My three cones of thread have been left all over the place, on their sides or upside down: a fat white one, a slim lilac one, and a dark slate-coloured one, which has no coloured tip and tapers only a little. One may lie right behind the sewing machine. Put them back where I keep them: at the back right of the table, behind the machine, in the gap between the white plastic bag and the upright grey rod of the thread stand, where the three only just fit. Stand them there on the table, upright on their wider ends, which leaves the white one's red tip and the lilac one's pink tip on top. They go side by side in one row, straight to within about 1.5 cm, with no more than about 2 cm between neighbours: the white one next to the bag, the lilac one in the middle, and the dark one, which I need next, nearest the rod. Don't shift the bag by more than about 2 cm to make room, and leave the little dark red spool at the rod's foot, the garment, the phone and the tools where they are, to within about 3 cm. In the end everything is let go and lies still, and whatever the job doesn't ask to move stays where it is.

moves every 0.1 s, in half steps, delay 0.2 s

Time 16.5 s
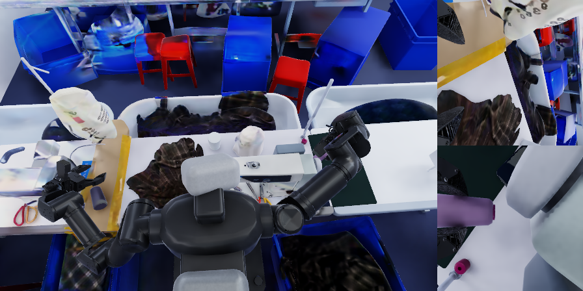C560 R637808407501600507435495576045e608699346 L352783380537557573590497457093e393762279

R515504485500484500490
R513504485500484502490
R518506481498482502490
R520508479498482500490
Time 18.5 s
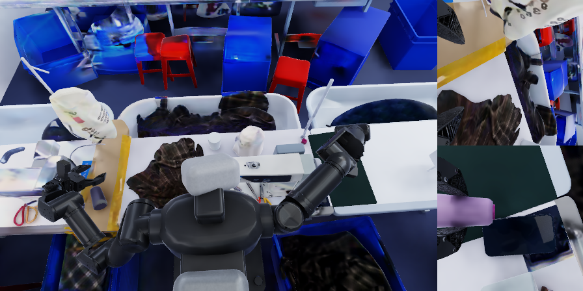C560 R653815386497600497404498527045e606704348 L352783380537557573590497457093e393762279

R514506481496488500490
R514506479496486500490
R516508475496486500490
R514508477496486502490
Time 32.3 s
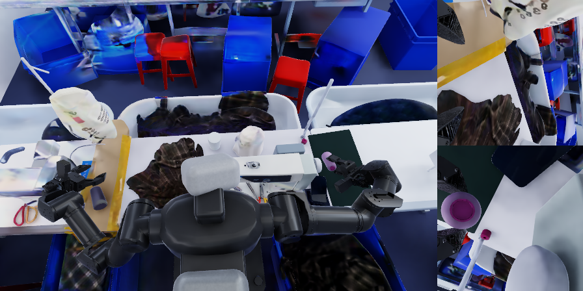C560 R643808401469570564458429557047e623720309 L352783380537557573590497457093e393762279

R486490525485516515490
R486488527489514513490
R488486529491514513490
R484492525487516515490
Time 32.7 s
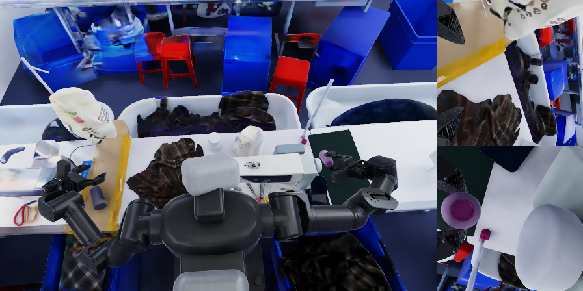C560 R641807404469573561469432567047e621724312 L352783380537557573590497457093e393762279

R484490525491514513490e496510502
R484492523489514511490
R484496523485516513490
R480494519487514511490
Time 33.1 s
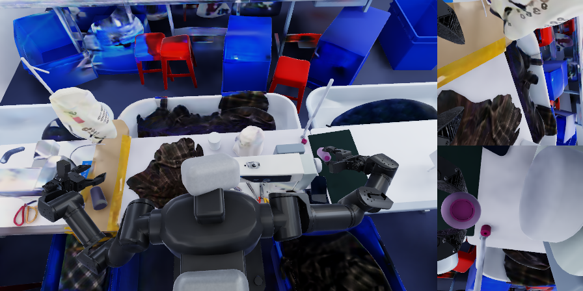C560 R638806409469576557485437576047e620726314 L352783380537557573590497457093e393762279

R480494523489516511490e501506492
R480494521485516513490
R482496521487514511490
R482490525489514511490
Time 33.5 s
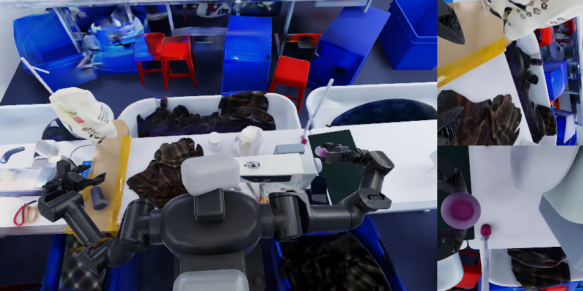C560 R635805413469579552499445583047e620727313 L352783380537557573590497457093e393762279

R480490525487516513490
R480490527491514511490
R480492527491514511490
R480494525487516511490
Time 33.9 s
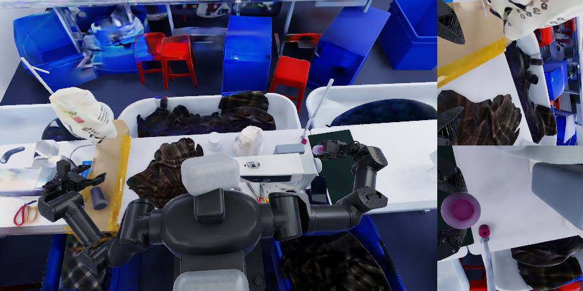C560 R632805417468582547515455588047e619729315 L352783380537557573590497457093e393762279

R478492526489516511490
R476490526489514511490
R476494526489514511490
R476492530491516511490
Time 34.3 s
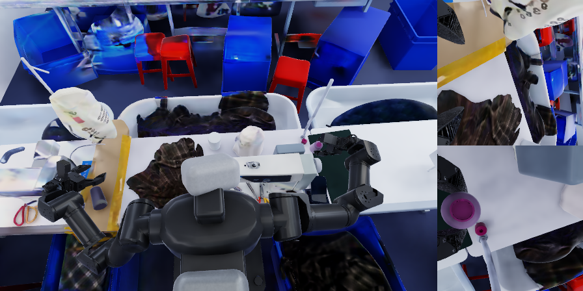C560 R629805421467584543529466589047e617730317 L352783380537557573590497457093e393762279

R482492521493510508490
R480492519494508506490
R480496521491512507490
R474496524493512508490
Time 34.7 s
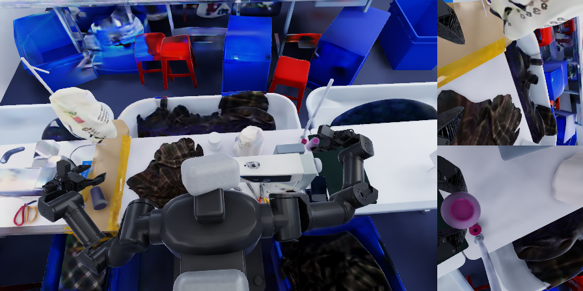C560 R626804425466585540538473588047e616732321 L352783380537557573590497457093e393762279

R476496524493512508490
R474496522493510508490
R474496522494510506490
R474496522494510506490
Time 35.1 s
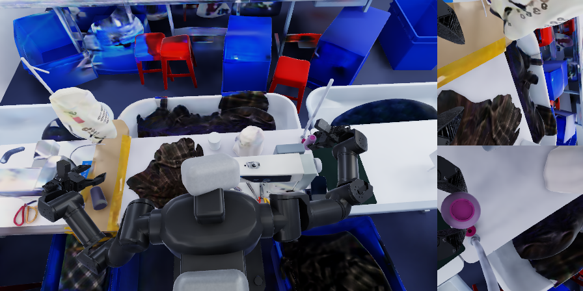C560 R621804429465586538549482585047e613733325 L352783380537557573590497457093e393762279

R474496522496510506490
R474496522496510506490
R483496515496506504490
R481498515498504502490
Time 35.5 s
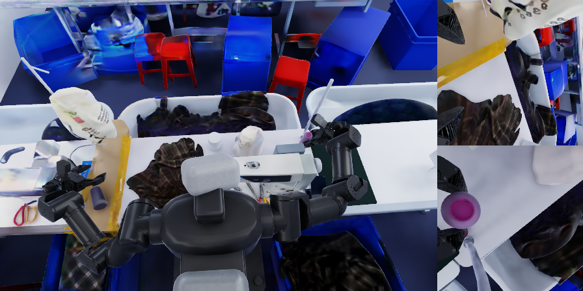C560 R617804432465586536555488582047e611734328 L352783380537557573590497457093e393762279

R481500515498508502490
R471500518498508504490
R470498520498506504490
R472500520498506502490
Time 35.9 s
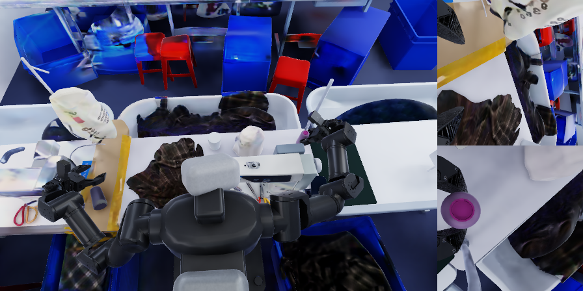C560 R613805434465587536560491580047e609735330 L352783380537557573590497457093e393762279

R475500518498508502490
R483498513
R483498513500502502490
R479500514498504502490
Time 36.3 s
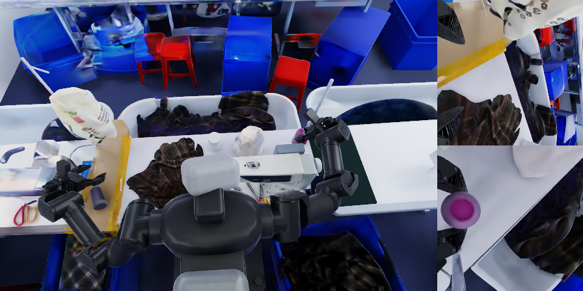C560 R607805437465587536564495577047e606737333 L352783380537557573590497457093e393762279

R473502516498506502490
R473502516500506500490
R473502516500506500490
R471502516498506502490
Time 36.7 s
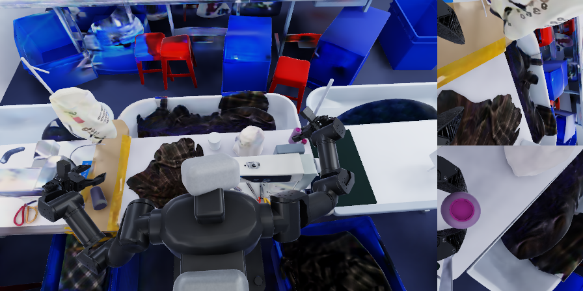C560 R603806440466587536568496574047e604737335 L352783380537557573590497457093e393762279

R481500511
R483500513500502500490
R483506513500506500490
R475508514500504502490
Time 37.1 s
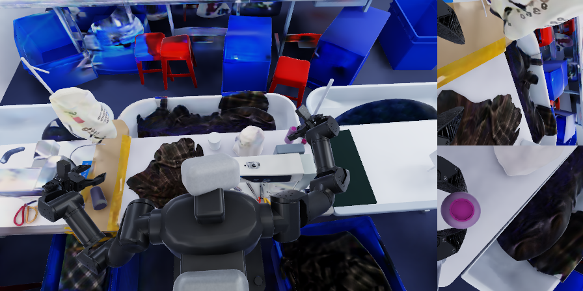C560 R599807442466587536570498571047e602739337 L352783380537557573590497457093e393762279

R477506512500504502490
R483506513500506502490
R483504513
R485504511498504500490
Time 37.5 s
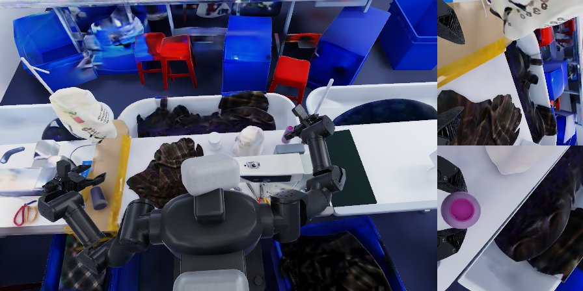C560 R594809444466587536573499569047e599740339 L352783380537557573590497457093e393762279

R487504509
R491506507
R500510504
R502510502
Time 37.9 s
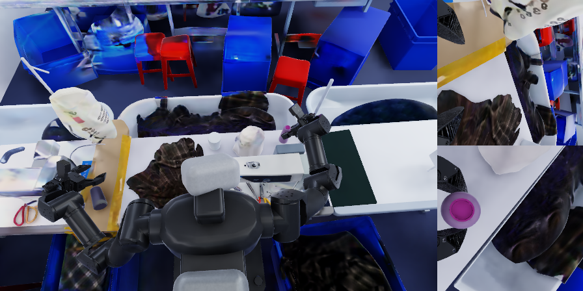C560 R592810445467587536574500568047e597740341 L352783380537557573590497457093e393762279

R500510502
R500510502
R500510500
R500508500
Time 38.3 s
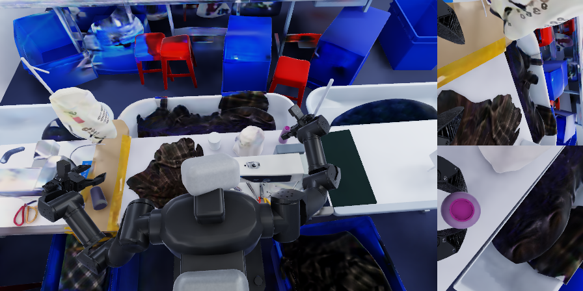C560 R592812446467587536574500568047e597741341 L352783380537557573590497457093e393762279

R500508500
R500508502
R500508500
R500504502
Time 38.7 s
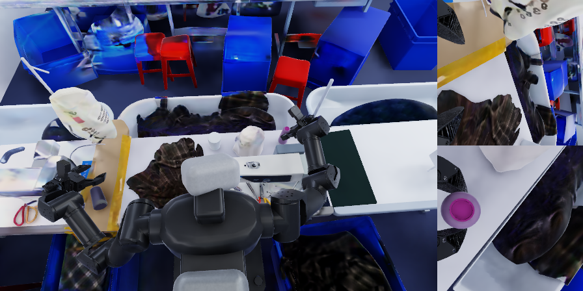C560 R592814446467587536574500568047e596741341 L352783380537557573590497457093e393762279

R500504502
R500504502
R500504502
R500504502
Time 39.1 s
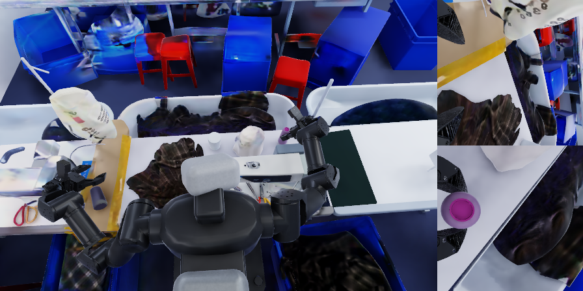C560 R592815446467587536574500568047e596742341 L352783380537557573590497457093e393762279

R500504502
R500504502
R500504502
R500504502
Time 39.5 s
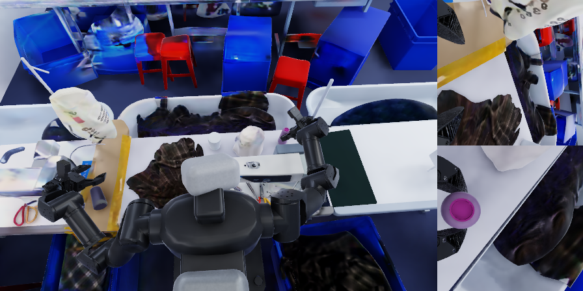C560 R592816446467587536574500568047e595742342 L352783380537557573590497457093e393762279

R500504502
hold
hold
hold
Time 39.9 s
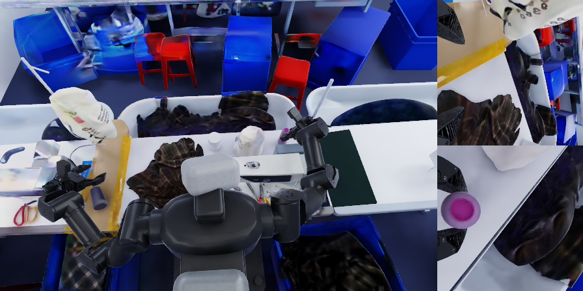C560 R591817446467587536574500568047e595742342 L352783380537557573590497457093e393762279

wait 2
R500506502
R500512500
R500508498500502502519
R500504498500500502519
R500502498500500500515
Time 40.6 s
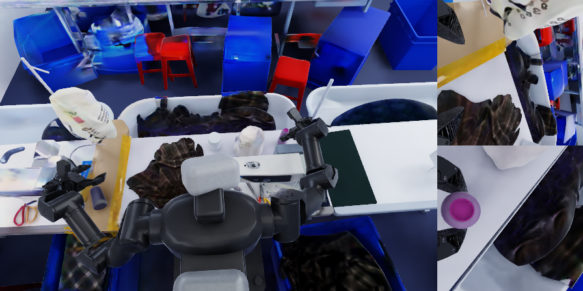C560 R591818446467587536574500567050e595742342 L352783380537557573590497457093e393762279

R500502498500500500506
hold
hold
hold
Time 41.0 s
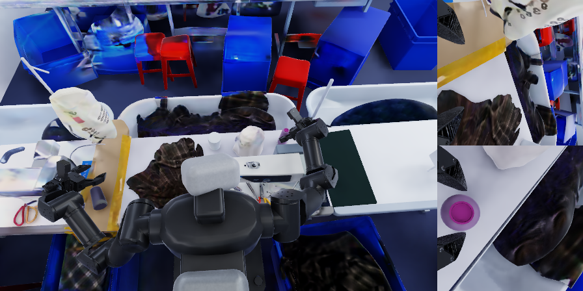C560 R591818446467587537574500568065e595742342 L352783380537557573590497457093e393762279

hold
R504488496
R509478491
R511472491
R509474491500500500510
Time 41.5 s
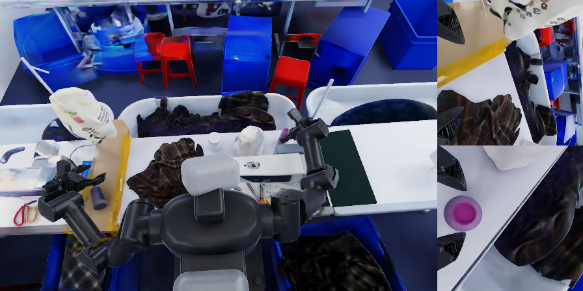C560 R592817445467587536574500567065e595742341 L352783380537557573590497457093e393762279

R509474491500500500510
R509474489500500500507
R511474489
R507482492
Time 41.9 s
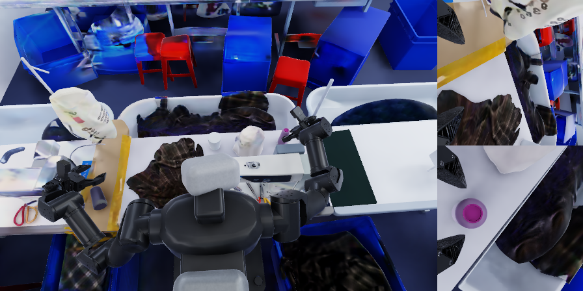C560 R594811443467587536574500567073e599741338 L352783380537557573590497457093e393762279

R502482494500500500519
R499476492500498500519
R501470492500498500514
R501470492500498500506
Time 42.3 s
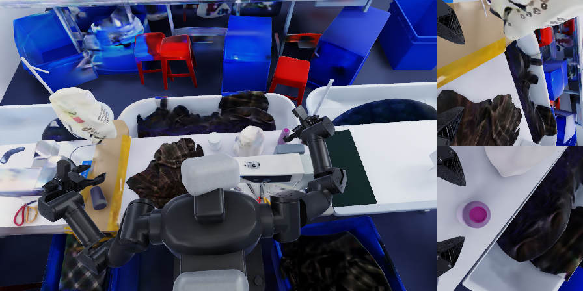C560 R595807441467587536574500567082e601740337 L352783380537557573590497457093e393762279

R500482496
R500492498
hold
hold
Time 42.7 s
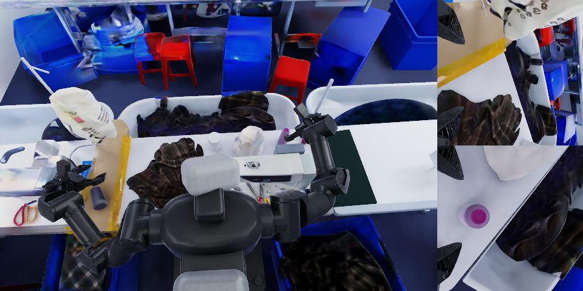C560 R595803440466587536573500568093e603739335 L352783380537557573590497457093e393762279

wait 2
R461474507506488506500e502496500
R367406514518456522500e508486503
R272332494531420535500e513472507
R241294448537402537500e517466507
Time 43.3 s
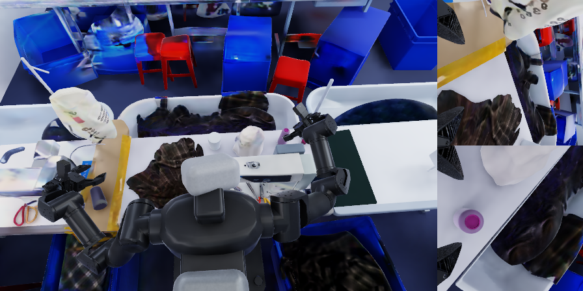C560 R587798440459584535567502574093e604738335 L352783380537557573590497457093e393762279

R281318405532410531500e516468505
R366384413521440518500e510478503
R451456460508476505500e504490502
R492494493
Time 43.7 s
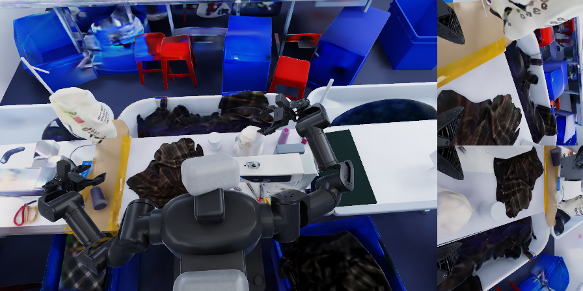C560 R538759426422562512507490599093e607733336 L352783380537557573590497457093e393762279

hold
hold
hold
hold
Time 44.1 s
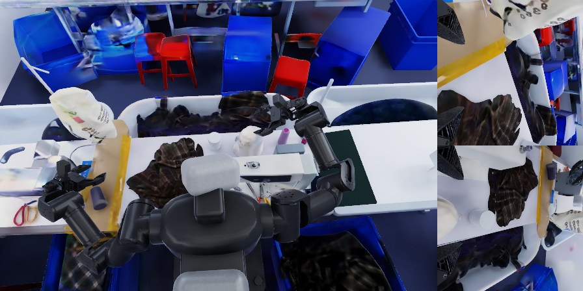C560 R538758425422562510506490599093e607732336 L352783380537557573590497457093e393762279

Le500500498
L496502502502494498500e503500492
L492504503504490496500e505502484
L490508501506486496500e508502477
L486510501506480494500e510502469
L484516495505476492500e513500463
L481520490505472492500e515498459
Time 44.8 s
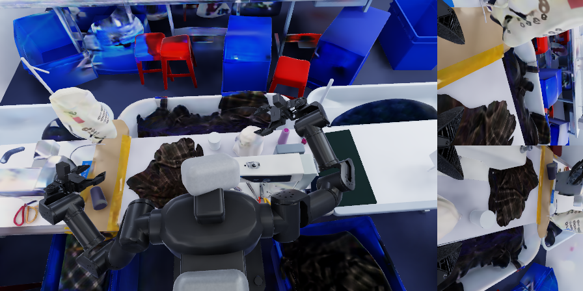C560 R538758425422562510506490599093e607732336 L350784382530552580594496467093e394762275

L477524482503468490500e516496453
L478530474499466488500e516494451
L477536464495466488500e516492451
L479542456493466489500e518488449
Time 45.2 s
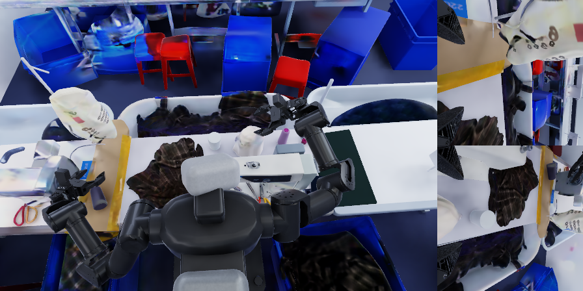C560 R537758425422562510506490599093e607732336 L346788380516549586599491487093e397761268

L480548446491466489500e518486447
L485552437487466489500e518484447
L489554431483466489500e518480449
L498552428481470488500e516480453
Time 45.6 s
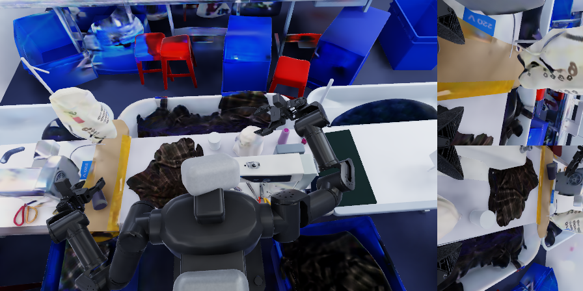C560 R537758425422562510506490599093e607732336 L340798370496553584597481517093e401758256

L502550426481474490500e516478455
L504544426481476492500e515478459
L508540428481480492500e515480463
L511532437482484495500e512482469
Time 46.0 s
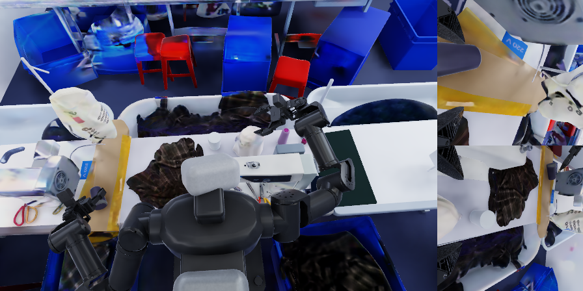C560 R537758425422562510506490599093e607732336 L340808355483565574589478539093e404755247

L510524447486488497500e510484475
L509518461490492497500e508488481
L504512474492494497500e503492490
L503504490e500498496
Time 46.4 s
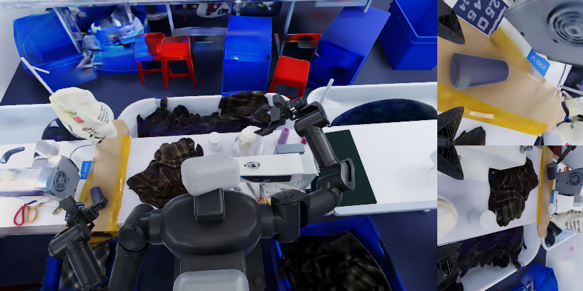C560 R537758425422562510506490599093e607732336 L342813345479572566585480549093e406752243

hold
hold
hold
hold
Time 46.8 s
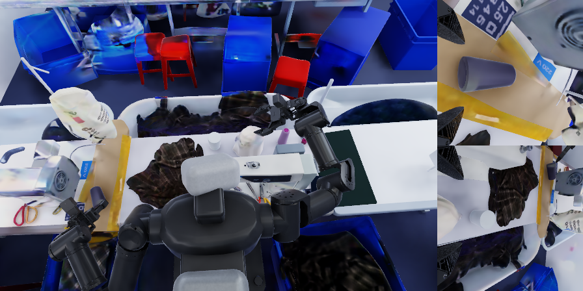C560 R537758425422562510506490599093e607732336 L342814343478574564584480551093e406751242

L493518517
L488536531
L494530526500502500500
L496526520
L492526521
L496526522
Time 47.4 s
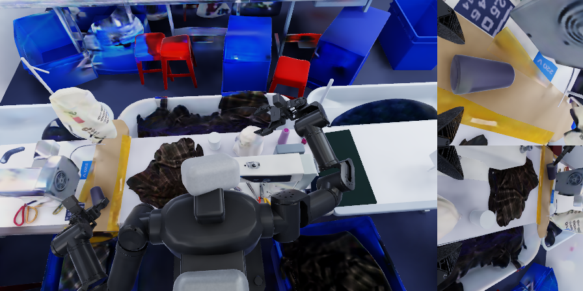C560 R537758425422562510506490599093e607732336 L340820348478574564584481551093e404753246

L497520518
L497518514
L497514512
L497512510
